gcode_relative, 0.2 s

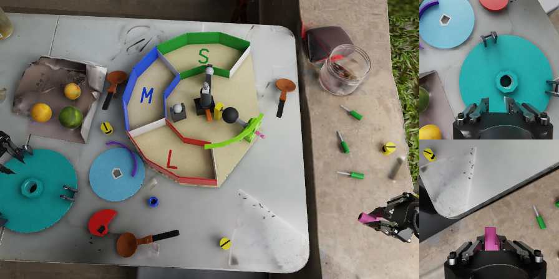R 253 -362 129, 8 28 -96, 89 -45 -6, 20. L 354 441 79, -7 -12 -99, -87 49 0, 26. Camera 122 -27 896, 37 1 -93, 4 -100 0

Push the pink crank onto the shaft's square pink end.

T1 G91 G1 X0.0 Y0.0 Z0.0 A0.0 B0.0 C0.0 S0.0
T2 G91 G1 X-18.8 Y-5.1 Z-14.4 A-4.1 B2.2 C4.3 S27.0
